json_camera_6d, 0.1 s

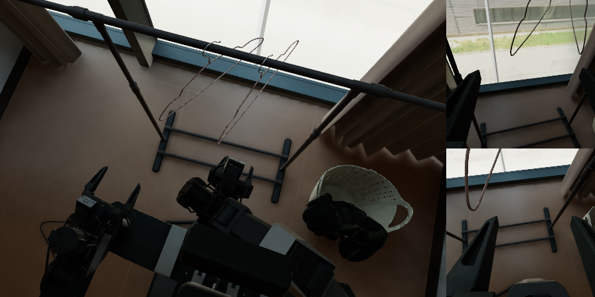R 40 45 857, 34 -62 71, 92 38 -11, 67. L -253 77 798, 45 -84 30, 89 43 -14, 92. Camera 1821, 0 -24 -97
{"right": {"position": [0.040, 0.045, 0.857], "rotation": [0.201, -0.686, -0.699, 0.918, 0.381, -0.110], "gripper": 0.067}, "left": {"position": [-0.253, 0.077, 0.798], "rotation": [0.010, -0.332, -0.943, 0.893, 0.428, -0.141], "gripper": 0.092}}

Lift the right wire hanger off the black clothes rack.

{"right": {"position": [0.010, 0.029, 0.881], "rotation": [0.199, -0.666, -0.719, 0.907, 0.404, -0.123], "gripper": 0.065}, "left": {"position": [-0.253, 0.077, 0.798], "rotation": [0.010, -0.332, -0.943, 0.893, 0.428, -0.141], "gripper": 0.092}}
